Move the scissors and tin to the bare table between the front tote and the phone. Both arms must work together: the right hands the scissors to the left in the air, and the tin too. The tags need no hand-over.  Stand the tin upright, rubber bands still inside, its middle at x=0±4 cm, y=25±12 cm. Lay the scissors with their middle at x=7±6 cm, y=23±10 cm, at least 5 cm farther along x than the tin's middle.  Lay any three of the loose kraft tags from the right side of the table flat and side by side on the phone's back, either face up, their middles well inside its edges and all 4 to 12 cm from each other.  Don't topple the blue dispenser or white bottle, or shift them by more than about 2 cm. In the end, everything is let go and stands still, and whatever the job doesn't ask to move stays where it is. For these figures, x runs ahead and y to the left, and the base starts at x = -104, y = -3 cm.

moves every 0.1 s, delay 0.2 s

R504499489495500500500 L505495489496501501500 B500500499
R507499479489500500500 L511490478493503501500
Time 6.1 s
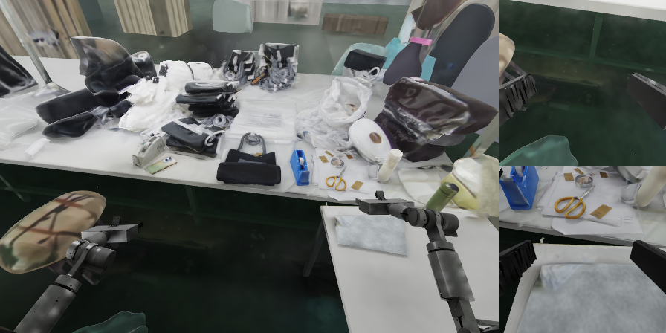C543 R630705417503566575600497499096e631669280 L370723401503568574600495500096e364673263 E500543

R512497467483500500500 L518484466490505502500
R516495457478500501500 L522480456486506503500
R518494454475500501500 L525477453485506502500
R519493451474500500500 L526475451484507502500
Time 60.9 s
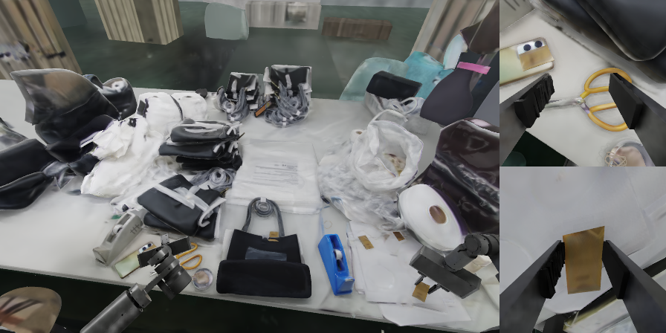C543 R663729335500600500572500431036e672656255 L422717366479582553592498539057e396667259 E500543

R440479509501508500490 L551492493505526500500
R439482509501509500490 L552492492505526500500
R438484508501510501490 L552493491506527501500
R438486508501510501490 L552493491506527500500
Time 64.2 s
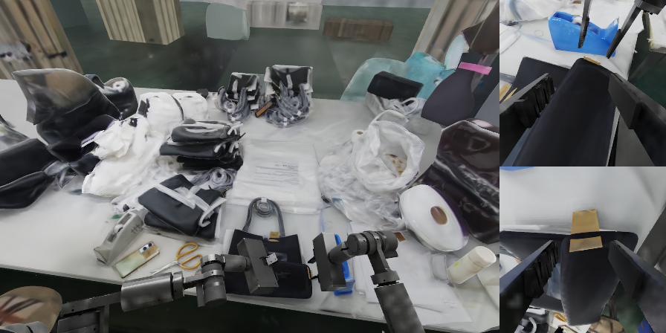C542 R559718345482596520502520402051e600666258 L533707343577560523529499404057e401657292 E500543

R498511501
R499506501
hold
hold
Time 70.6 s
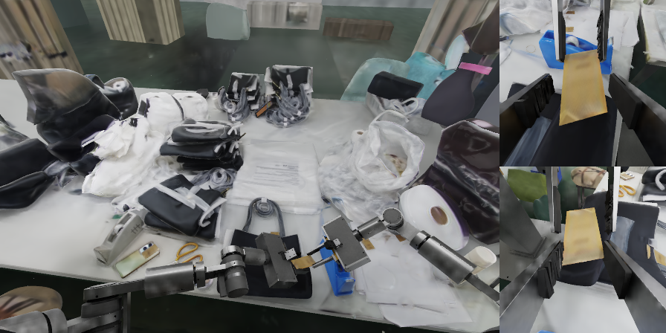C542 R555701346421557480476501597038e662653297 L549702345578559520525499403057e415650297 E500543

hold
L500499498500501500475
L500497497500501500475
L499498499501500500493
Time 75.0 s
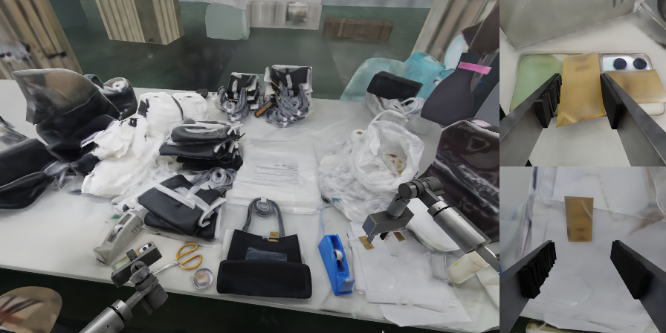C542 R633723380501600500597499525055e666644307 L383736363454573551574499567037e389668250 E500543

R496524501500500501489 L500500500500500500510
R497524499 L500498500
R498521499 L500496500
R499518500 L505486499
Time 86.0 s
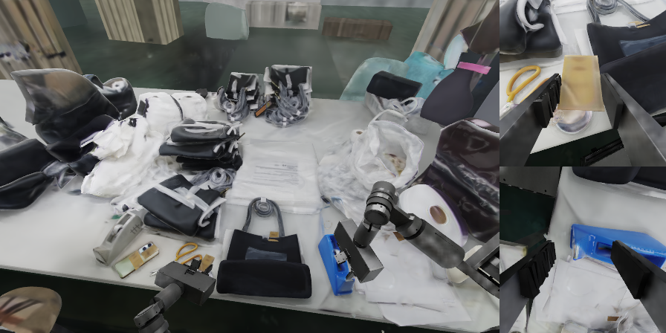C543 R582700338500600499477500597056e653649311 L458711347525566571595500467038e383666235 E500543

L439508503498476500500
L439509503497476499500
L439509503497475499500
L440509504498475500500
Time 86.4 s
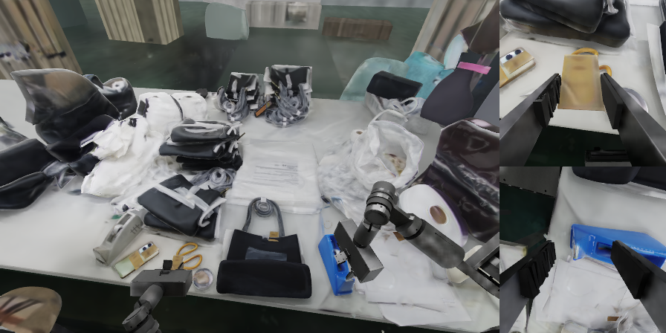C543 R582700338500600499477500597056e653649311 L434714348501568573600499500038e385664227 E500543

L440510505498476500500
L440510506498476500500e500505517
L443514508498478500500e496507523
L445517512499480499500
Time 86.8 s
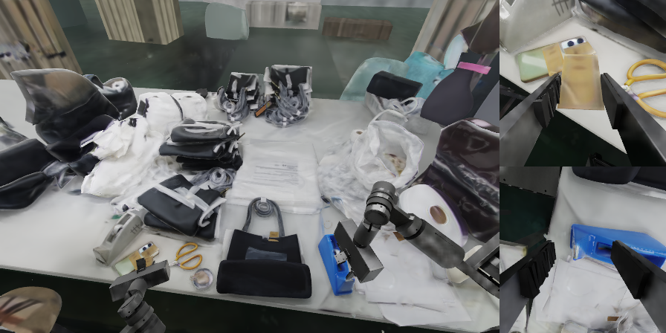C543 R582700338500600499477500597056e653649311 L402719349470571563590500543038e389664229 E500543

L454518512499486499500
L465519512499492500500
L476518509500495500500
L485517506500497500500
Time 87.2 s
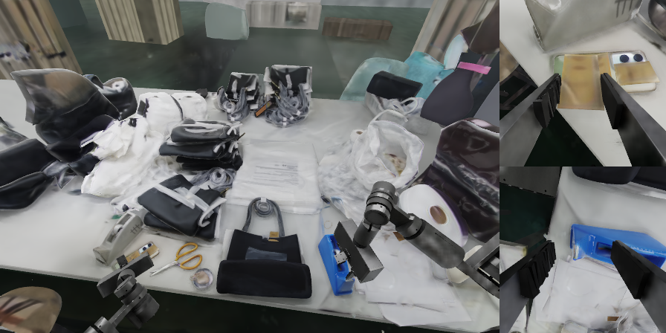C543 R582700338500600499477500597056e653649311 L380727353456573552577500564038e387667237 E500543

L492516502
L496513501
L498507500
hold
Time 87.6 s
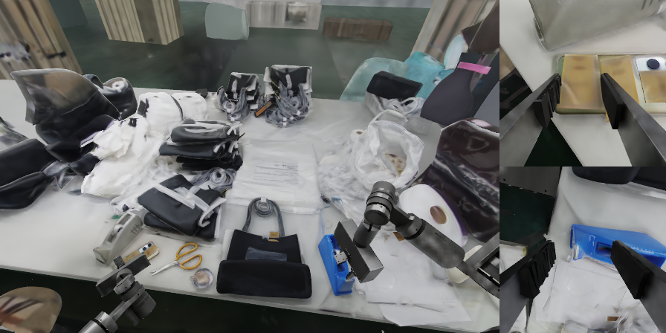C543 R582700338500600499477500597056e653649311 L375735355454573550574500567038e385668241 E500543

hold
hold
L500500501500500500514
L500500500500500500509
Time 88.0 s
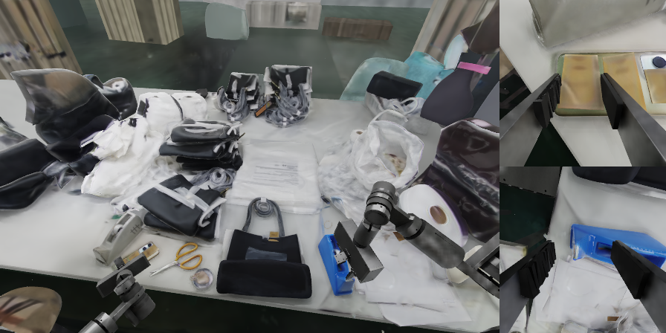C543 R582700338500600499477500597056e653649311 L374736355454573550574500567038e384668241 E500543

L500498500
L500496500
L505485496
L510474492
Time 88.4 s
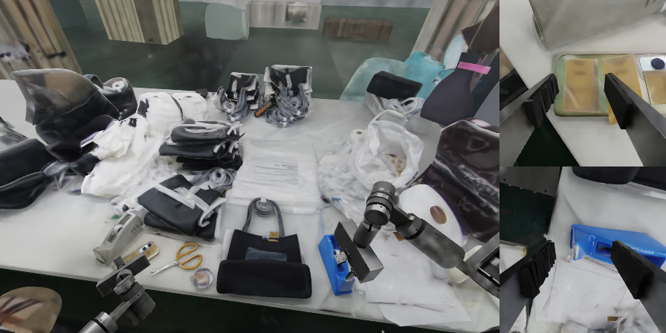C543 R582700338500600499477500597056e653649311 L374735356454573550574500567048e385668241 E500543

L520473480
L528475469
L526481470
L522485475
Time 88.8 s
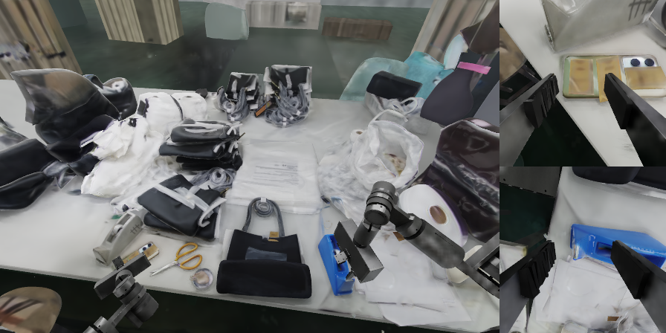C543 R582700338500600499477500597056e653649311 L379726351454573550574500568048e388667237 E500543

L515489483e496497491
L510493489e490500497
L504496496
hold
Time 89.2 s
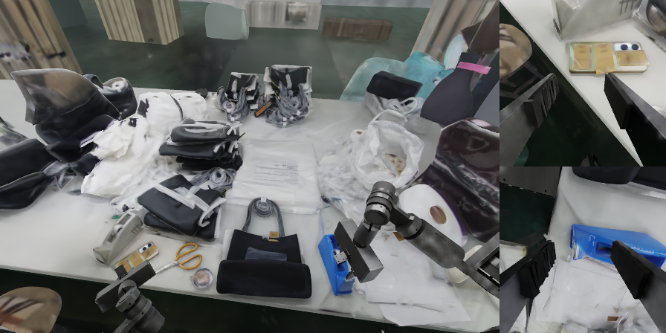C543 R582700338500600499477500597056e653649311 L389718339454573550574500568048e391664228 E500543

hold
hold
hold
hold
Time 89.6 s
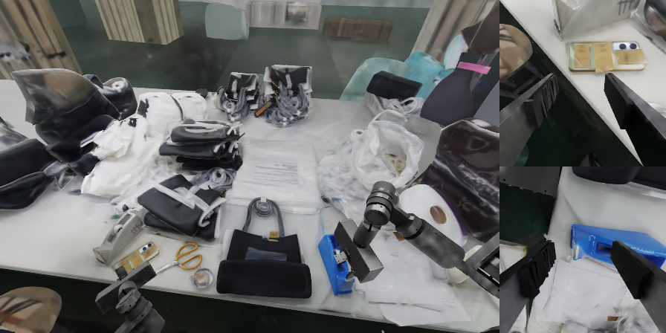C543 R582700338500600499477500597056e653649311 L389717339454573550574500567048e390664228 E500543

hold
hold
hold
hold
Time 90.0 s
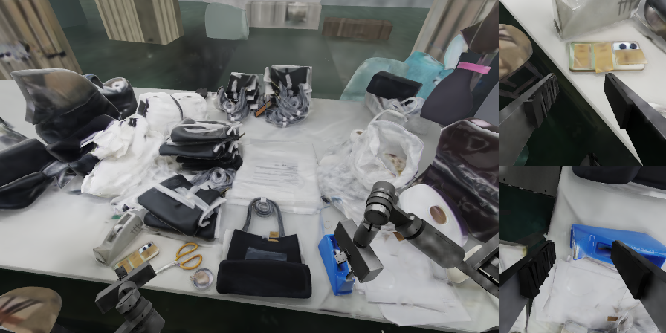C543 R582700338500600499477500597056e653649311 L389717339454573550574500567048e390664228 E500543

hold
hold
hold
hold
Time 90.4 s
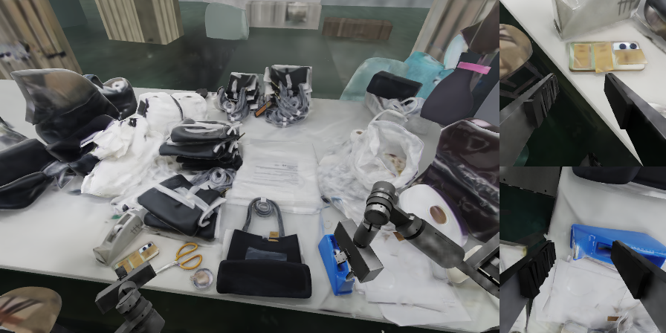C543 R582700338500600499477500597056e653649311 L389717339454573550574500567048e390664228 E500543

done
